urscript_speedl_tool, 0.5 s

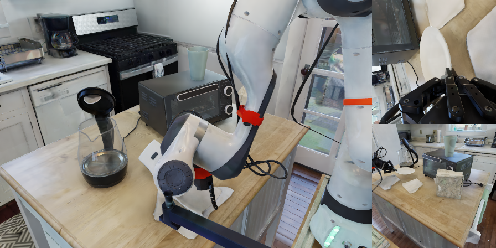R -49 533 690, -9 55 83, 10 83 -54, 4. Camera 611, 0 48 88, 100 0 0

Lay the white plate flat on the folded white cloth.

speedl(in_tool([0.056, 0.055, -0.093, 0.05, -0.20, -0.12]), a=5)
rq_move(255)
